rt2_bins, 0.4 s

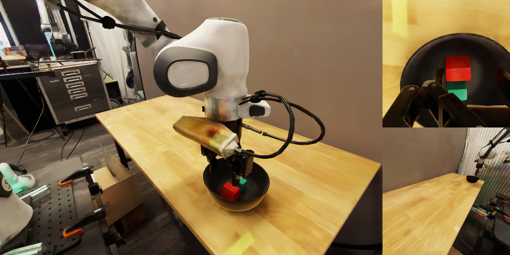R 518 -255 85, -1 -2 -100, -16 99 -2, 65. Camera 264 -534 417, 46 76 -45, 84 -54 -6

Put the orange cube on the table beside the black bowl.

0 127 128 128 128 128 128 56
